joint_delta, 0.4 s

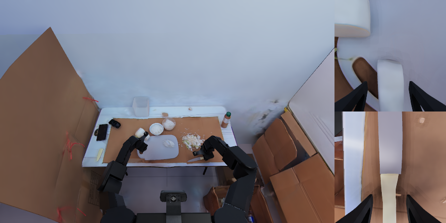R joints -64 31 79 -54 -20 71 35, 503 -256 16, 0 0 -100, 98 21 0, 42. L joints 44 -23 -35 58 39 -24 -69, 575 212 38, 27 -21 -94, -61 -79 0, 54. Camera -74 16 1183, 66 1 -75, 0 -100 -1

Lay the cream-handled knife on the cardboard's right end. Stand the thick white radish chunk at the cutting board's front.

R498496502508502504495464 L500500500500500500500460
